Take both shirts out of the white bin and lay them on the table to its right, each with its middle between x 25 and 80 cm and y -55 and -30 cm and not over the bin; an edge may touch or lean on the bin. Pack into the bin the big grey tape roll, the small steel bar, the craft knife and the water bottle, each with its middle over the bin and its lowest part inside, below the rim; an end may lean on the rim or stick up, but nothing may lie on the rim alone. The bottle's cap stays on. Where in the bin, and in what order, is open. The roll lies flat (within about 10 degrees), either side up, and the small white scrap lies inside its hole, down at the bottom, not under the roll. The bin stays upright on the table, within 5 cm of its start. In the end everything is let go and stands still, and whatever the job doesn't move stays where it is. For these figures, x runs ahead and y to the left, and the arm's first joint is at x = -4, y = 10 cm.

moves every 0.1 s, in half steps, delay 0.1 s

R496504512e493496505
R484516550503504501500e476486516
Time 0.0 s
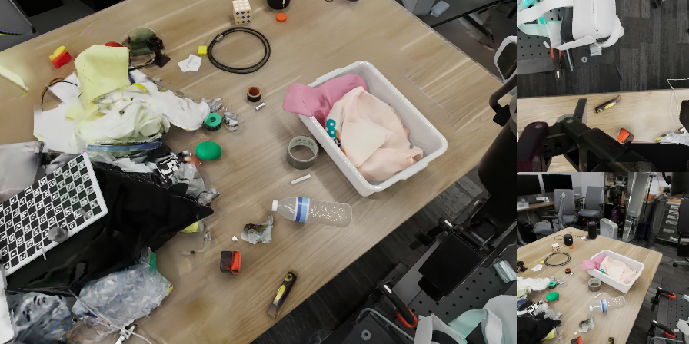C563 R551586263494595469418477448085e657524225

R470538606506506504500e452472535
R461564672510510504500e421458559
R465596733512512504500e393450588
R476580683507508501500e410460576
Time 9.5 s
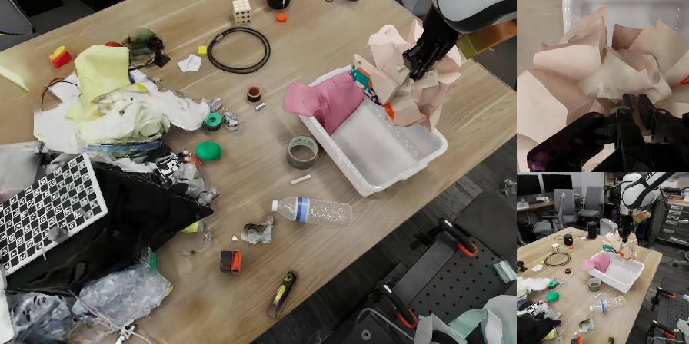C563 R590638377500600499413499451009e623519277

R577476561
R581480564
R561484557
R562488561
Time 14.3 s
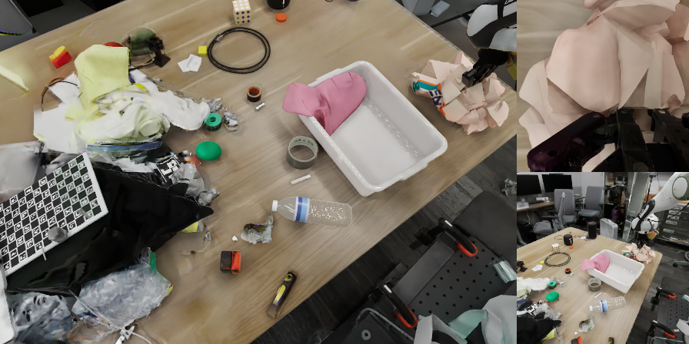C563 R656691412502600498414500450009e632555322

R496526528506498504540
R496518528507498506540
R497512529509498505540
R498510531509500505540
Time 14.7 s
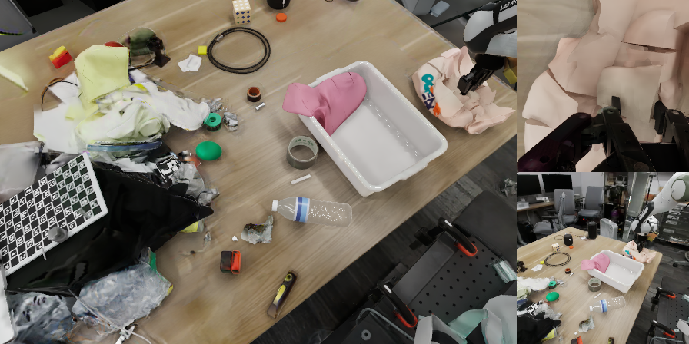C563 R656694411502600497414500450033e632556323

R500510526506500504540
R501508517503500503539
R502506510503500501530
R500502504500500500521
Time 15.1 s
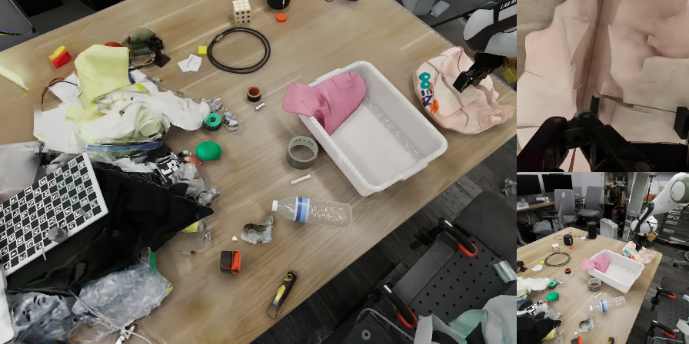C563 R656695415500600500414500450067e633558324

R498500501500500500513
R497498499
R498496496
R498496496
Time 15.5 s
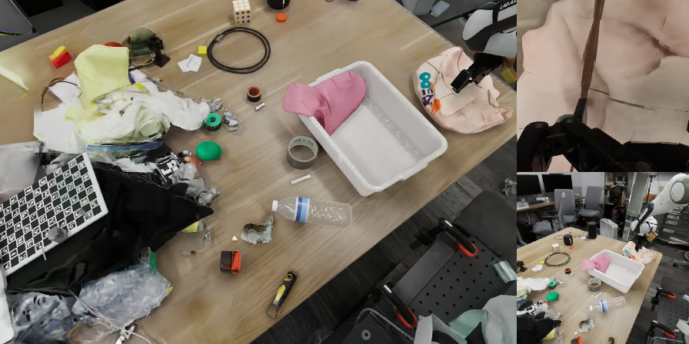C563 R656696415500600500414500449085e634559324

R500496496
R500496496
R500496496
R500498496
R500498496
R500496496
R500498496
R500498496
R500498496
R500498496
R500498496
R500498496
R500498496
R500498496
R498498496
R498498496
R498496496
R498496496
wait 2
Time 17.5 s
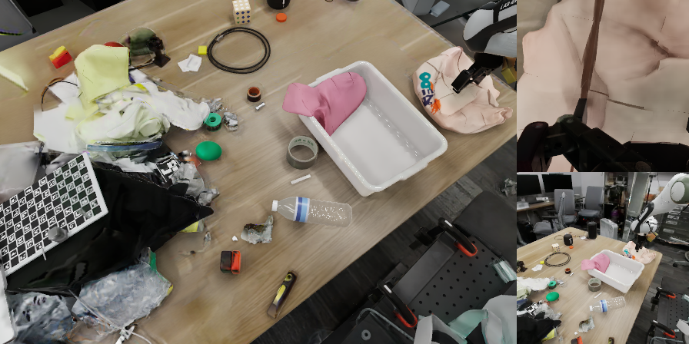C563 R656695415500600500414500450085e634558324

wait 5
R501478502
R501456502
R498414501
R496380500
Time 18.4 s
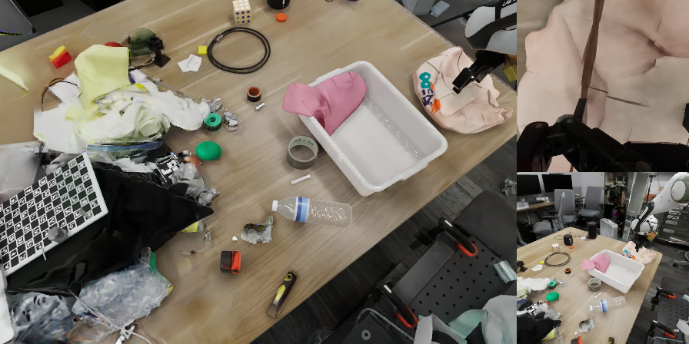C563 R656692415500600500414500450085e633556323

R481362495
R468354490
R446374484
R429396480
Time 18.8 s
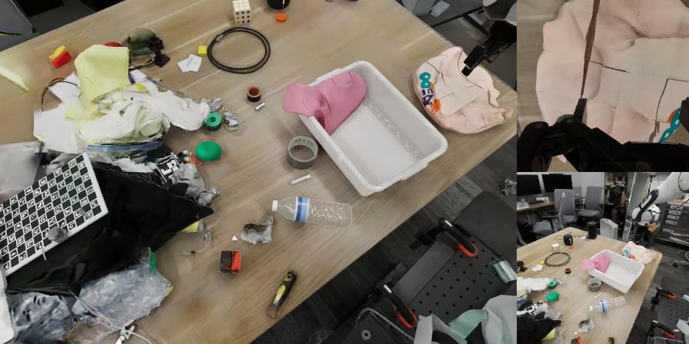C563 R653673416498600501414499449085e632547316

R416432481
R414462480
R415480483
R418494486500502494500
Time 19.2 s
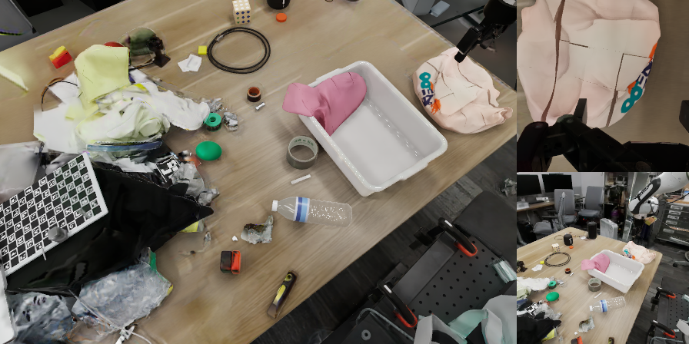C563 R639661414497600500414498449085e627539310

R419502488
R416504491
R442504496
R441504499
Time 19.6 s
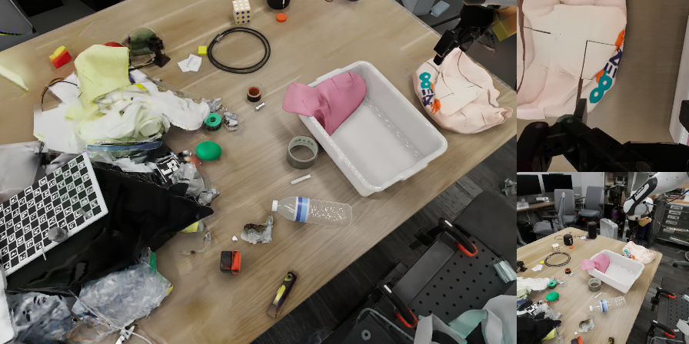C563 R625661411498600499414498449085e623538308

R437504500
R425506501
R439504504505502496500
R434506503505502496500
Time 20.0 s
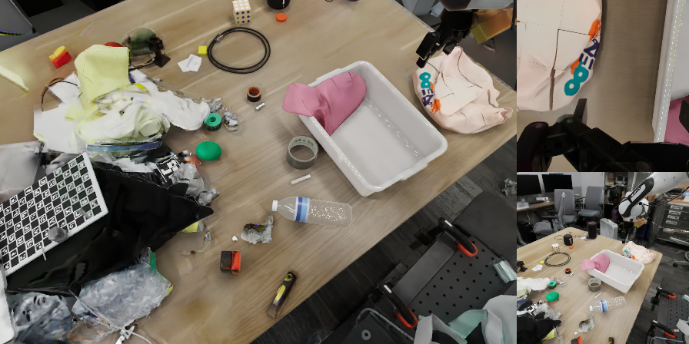C563 R614661410498600498414497449085e619538307

R431508505505502496500
R422510504505502496500
R438510508505500496500
R435512510505500496500
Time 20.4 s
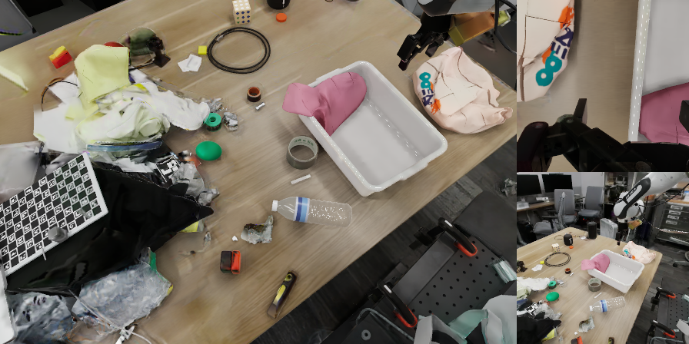C563 R602662408498600498414497449085e616538306

R431514511505502496500
R421518513505502496500
R438518517507502495500
R432520519507502495500
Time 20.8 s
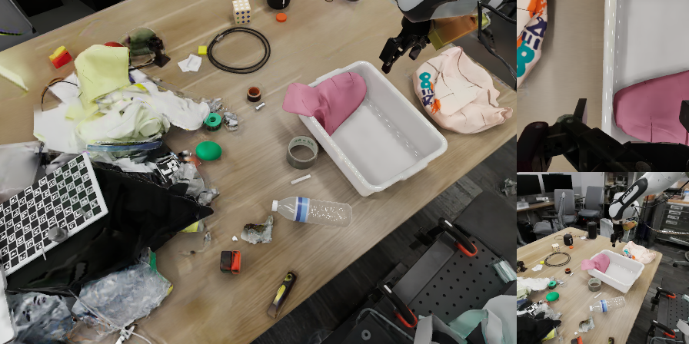C563 R591662405498600497414497449085e613538305

R428520524507502495500
R416522526507502495500
R432520530507502497500
R431520531507502495500
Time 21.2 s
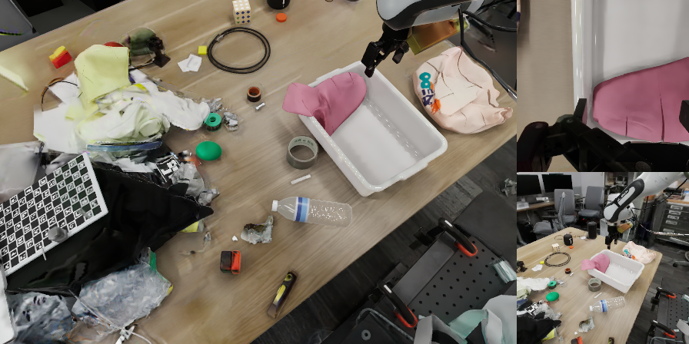C563 R580663403498600498414497449085e609538305

R435520531505502496500
R438520532505502496500
R441520529505502496500
R453518528
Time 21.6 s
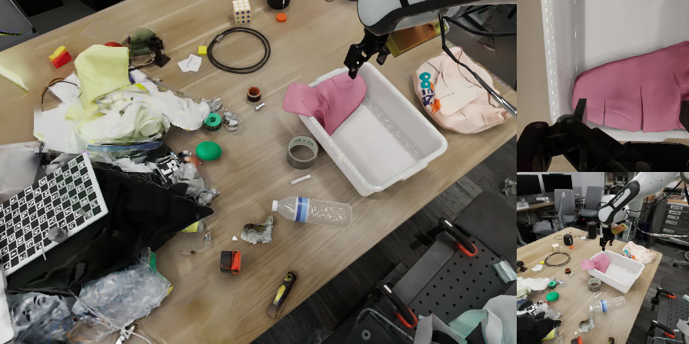C563 R571664403498600499414498449085e605540305

R461518527
R468516528
R472514527
R474514526
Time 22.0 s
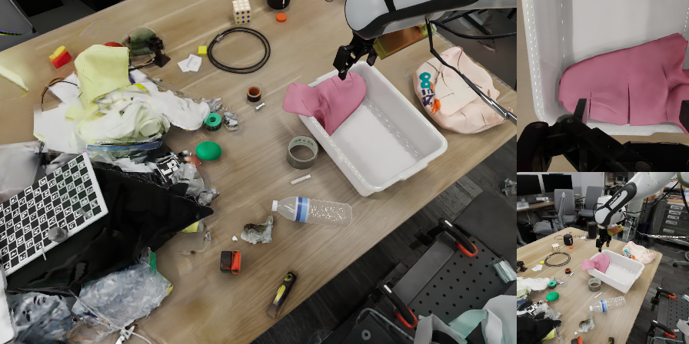C563 R565665403498600499414498449085e603542306

R476514525
R476514525
R475514523
R480514526
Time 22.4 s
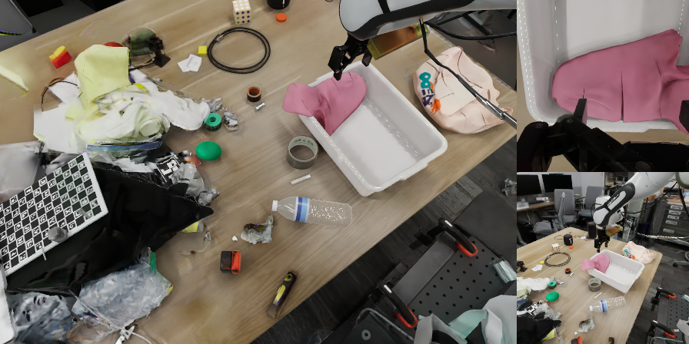C563 R562665403498600499414498449085e602543306

R487514525
R491514525
R493512525
R495512524
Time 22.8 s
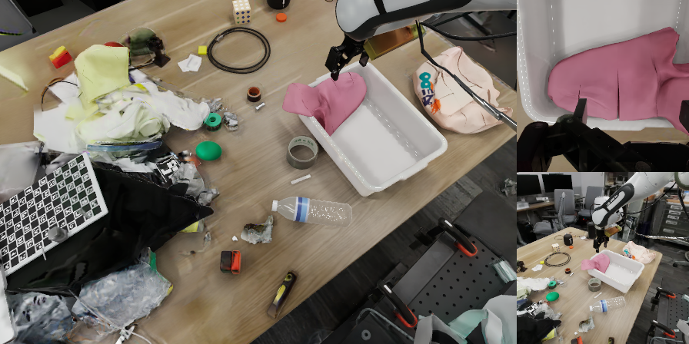C563 R561665403498600499414498449085e601543306

R495512524
R494512522
R494508518
R496504512
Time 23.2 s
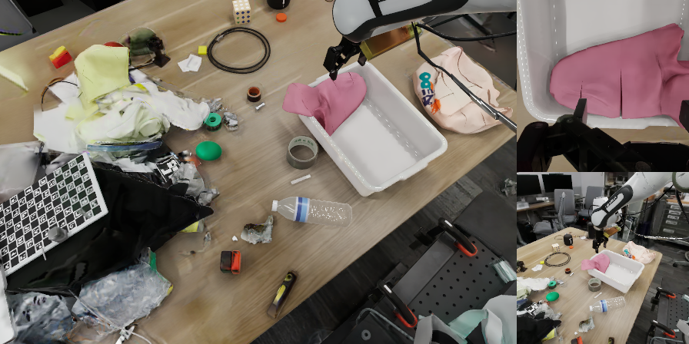C563 R560666405500600500414500449085e601545307

R500500506
R503496503
R504496498
R501496497
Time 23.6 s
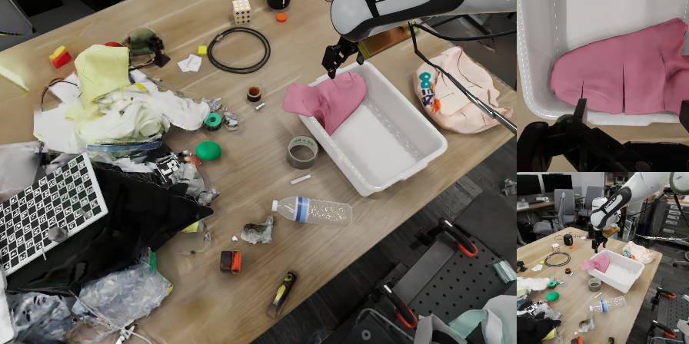C563 R560667406500600500414501450085e600546309

R500496496
R500498494
R500496496
R500496496
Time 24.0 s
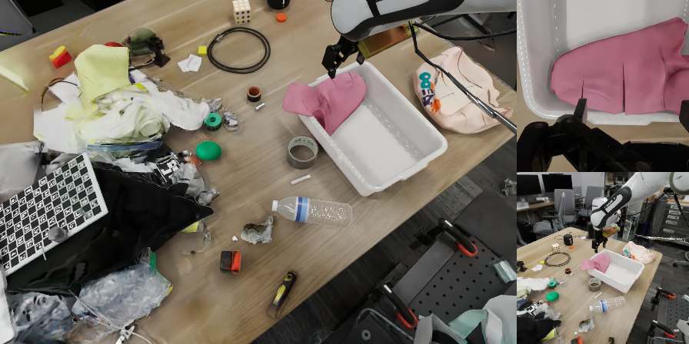C563 R560667406500600500414500450085e601546309

R502496495
R502496495
R503516492500498500466
R506534489500498500466
R509562485500500500470
R509588485501500502479
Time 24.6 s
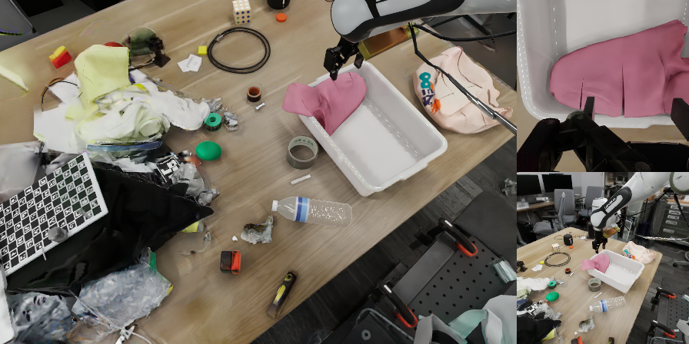C563 R560668405501600499414500450067e600547309

R508588492503500503488
R503592497
R501584502
R499574503
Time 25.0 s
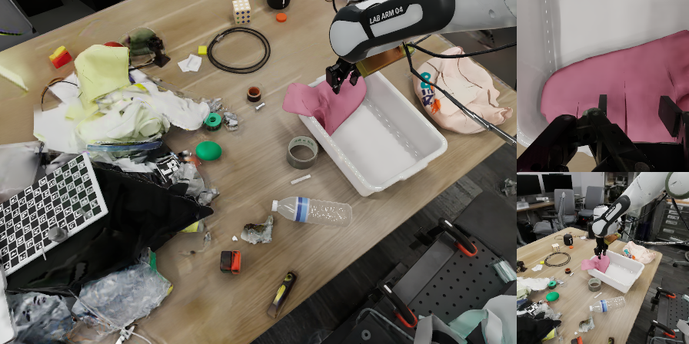C563 R562679402501600498414500450050e599550311

R498556505
R497548508
R497542508
R496540510
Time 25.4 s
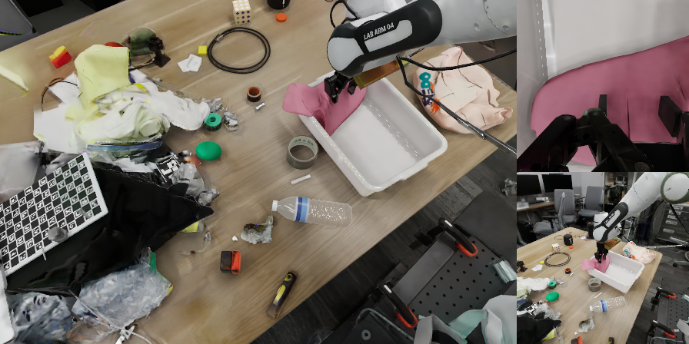C563 R562687402502600499414501449050e598554313

R496536510
R496536510
R495536513
R495536515
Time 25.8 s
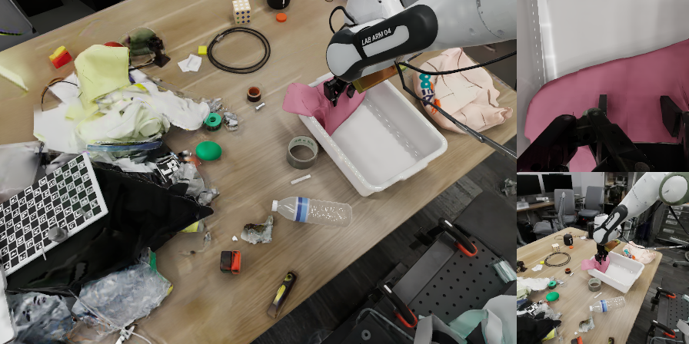C563 R562690401502600498414501449050e598555314

R495536515
R495538515
R495536515503500503460
R496536517503500503460
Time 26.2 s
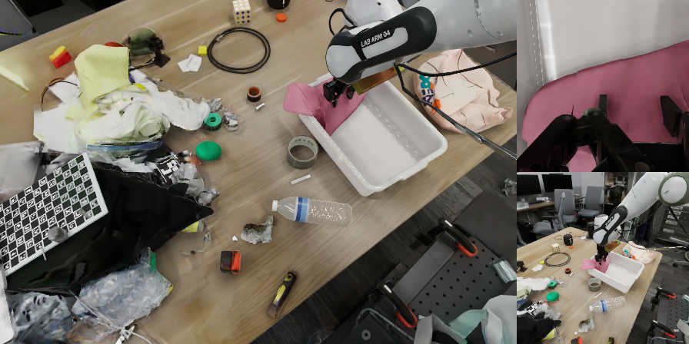C563 R562691401502600498414501449049e598555314

R496536517503500503460
R498536516503500503463
R501536517503500503472
R501536517503500503481
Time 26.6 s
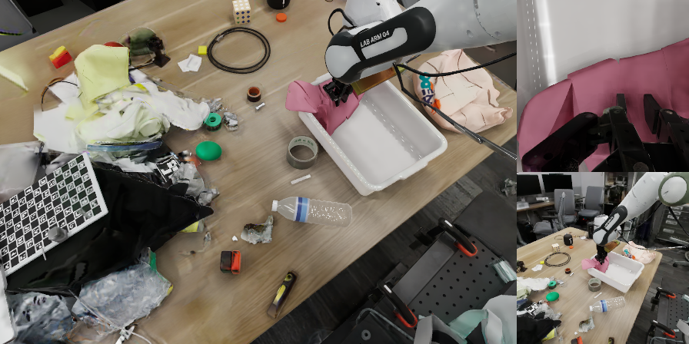C563 R562691401501600498414500449017e598556314

R501532517503500503485
R500530515503500503486
R500528515503500503486
R499528513
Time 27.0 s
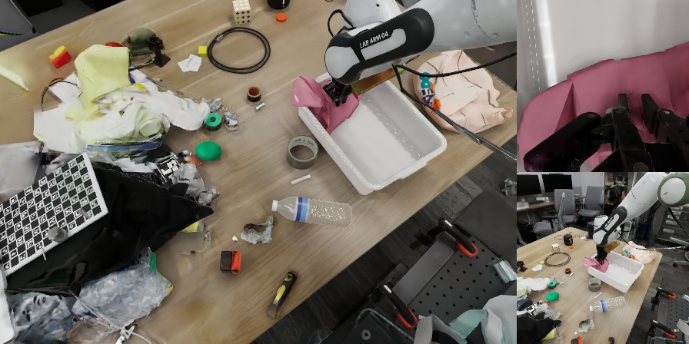C563 R562692401501600498414500449015e598556315

R501528513
R501528513
R501528513
R501528513
R501528513
R501528513
R501528513
R501528513
R501528513
R501528513
R501528513
R501528513
R501528513
R501528513
R500528511
R500528511
R504504505
R507482497
R515440485
R523400473
R526360463
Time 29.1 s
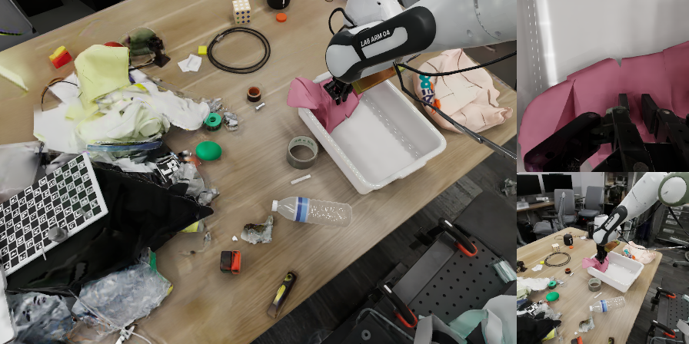C563 R562689402501600499414500450014e598554314

R527332456501500502487
R524364458500498500488
R520362459500498500488
R519364462
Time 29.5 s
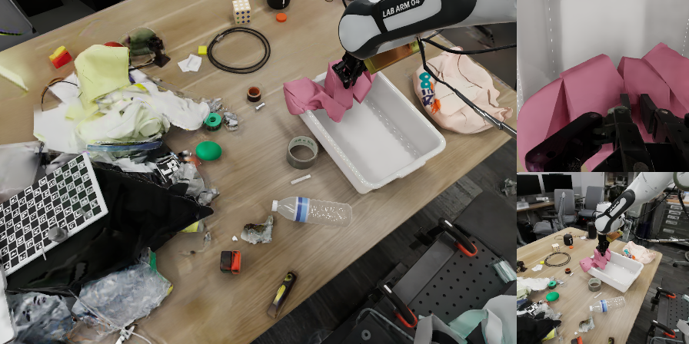C563 R563670401499600501413500450013e603543307

R517352467
R516338470
R515330474
R514328477
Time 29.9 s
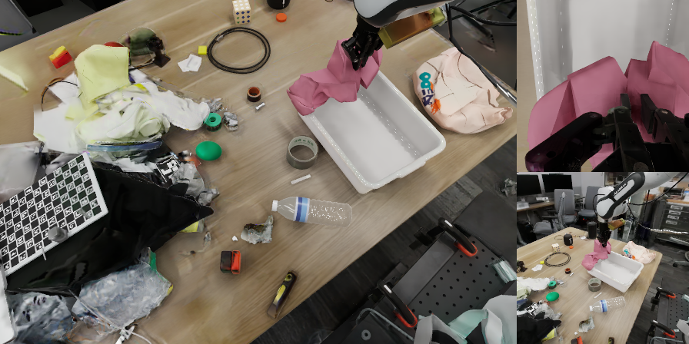C563 R564650399499600500414499450012e607534299

R522340491
R530354505
R547382530506500498490
R559408549510498498490
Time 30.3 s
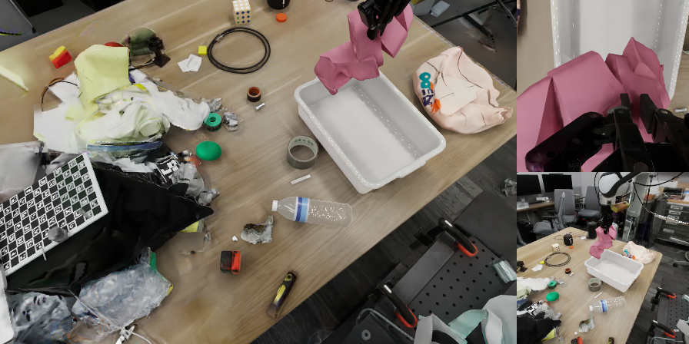C563 R567627399499600501413500450012e612528292

R568442560512498497490
R573466565513496499490
R571478568513496499490
R548486554511496500490
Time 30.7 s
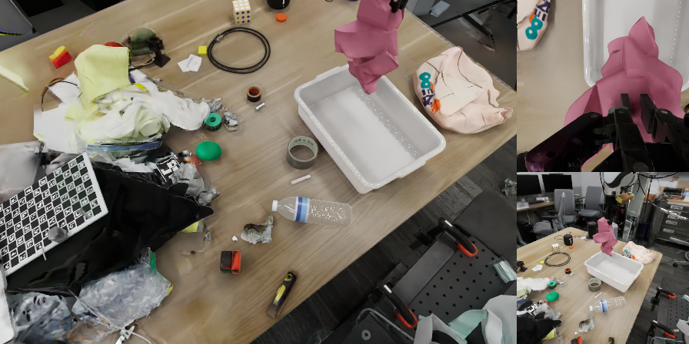C563 R578618407500600507413503451012e615527291

R545490561513496499490
R544496569515496500490
R553498580517496499490
R545498566515496500490
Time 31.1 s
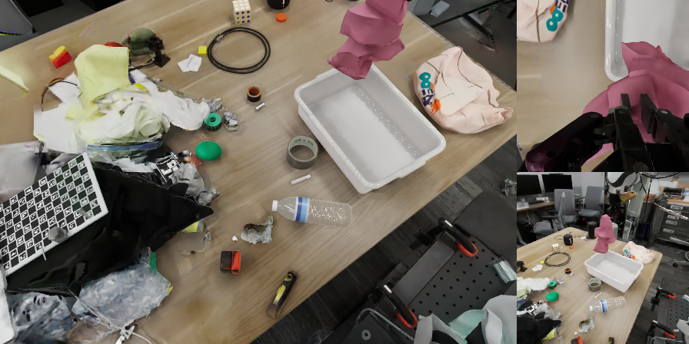C563 R586617414500599512413506451012e616527293

R548498569515496500490
R550494573517496499490
R555494581518496501490
R543494567515496500490
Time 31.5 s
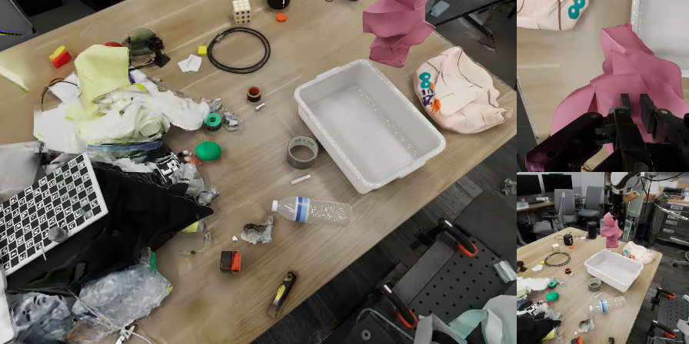C563 R595617423500598518413509452012e617529296

R544496570515496500490
R544494575516496502490
R552494583518496501490
R541494567514496503490
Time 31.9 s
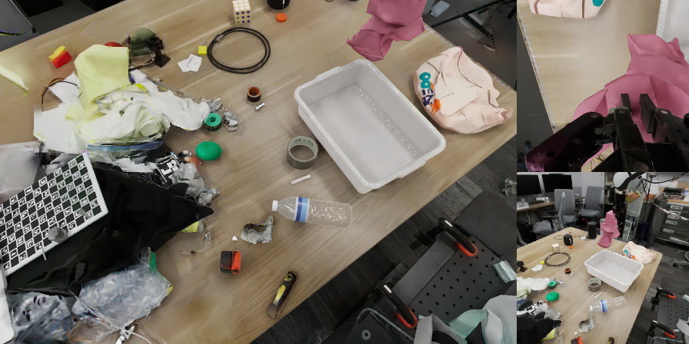C563 R603617432501597525413513452012e619531299

R543498571514496503490
R544498575515496505490
R550500583517496504490
R538500571515496505490
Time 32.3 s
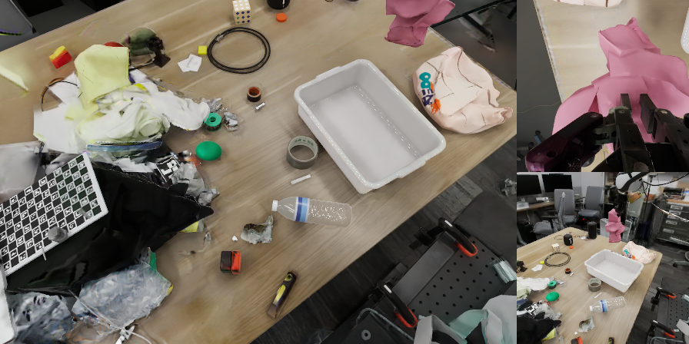C563 R611617440501595530413516453012e620534303

R538510571517496504490
R537520573517496504490
R543528577519496503490
R542546576516496502490
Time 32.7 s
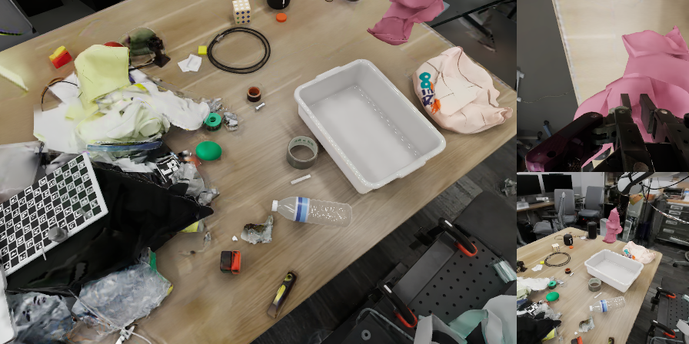C563 R619620448501593536413519454012e622538308

R538560571512496504490
R529564564510496502490
R516572554508496503490
R508576546508496503490
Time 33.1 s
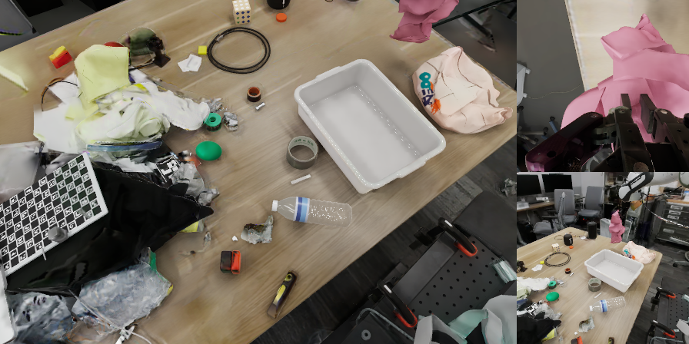C563 R627630455501592540413521455012e624544314

R502582540506496504490
R497560534506496504490
R494560528506496504490
R493564525508496503490
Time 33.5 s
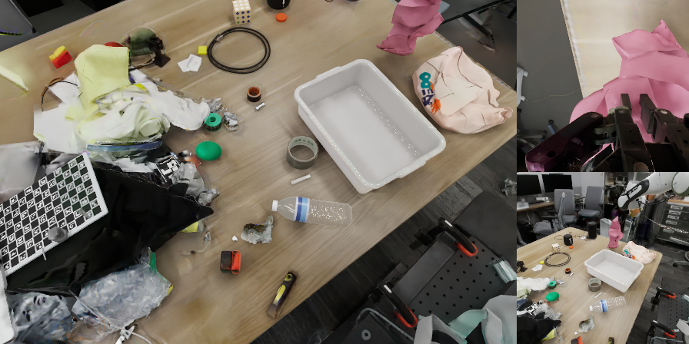C563 R629643458501592540413521455012e624551319

R491572521508496503490
R492558518506498504490
R494564516505498502490
R494568518505498502490
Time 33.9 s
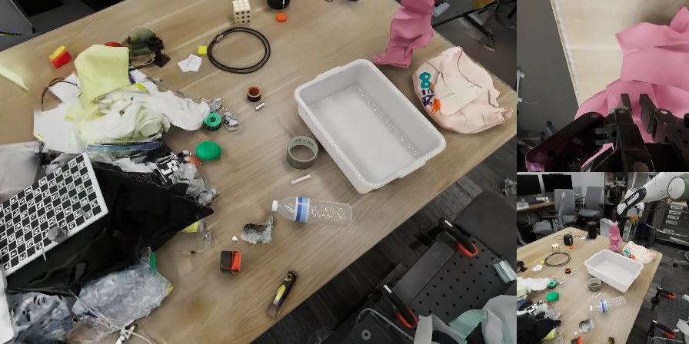C563 R628654459501592540413521454011e624556323

R494578518506498504490
R495562519506498504490
R495566519506498504490
R496570521507496501490
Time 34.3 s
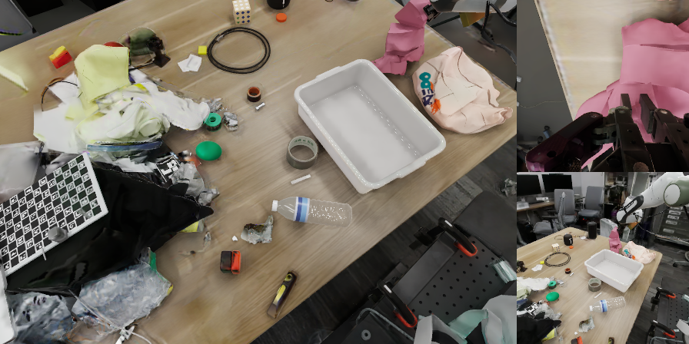C563 R628666458501592540413520455011e624562325

R495578519507496501490
R495564519507496501490
R495566519505498502490
R495562519505498502490
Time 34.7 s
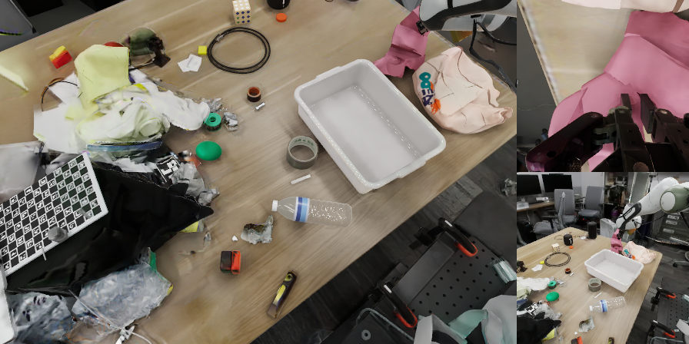C563 R628678458501592540413521454011e625568328

R494558522506498504490
R494552522508498503490
R494542522508498503490
R495532519507498501490
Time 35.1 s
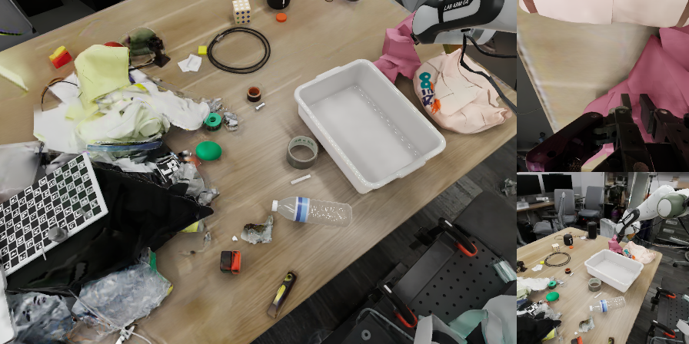C563 R628687458501592540413520455011e625575330

R495524519505496502490
R495518519505498502490
R495514519505498502490
R494514518505498502490
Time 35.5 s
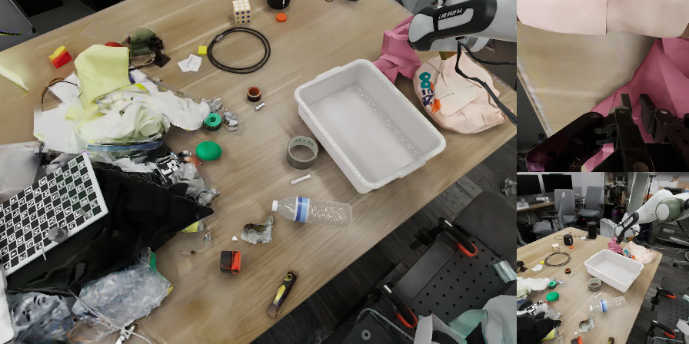C563 R628692459501592540413520454011e625579331

R494516518505498502490
R495516515505498502490
R495512515505498502490
R495506515507498501540
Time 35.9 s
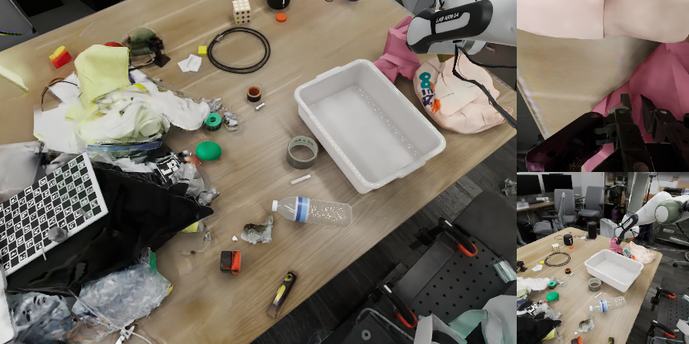C563 R628695459501592540413520454011e625581332

R495504513505498502540
R494504511505498502540
R495500513505498502540
R495498513505498502540
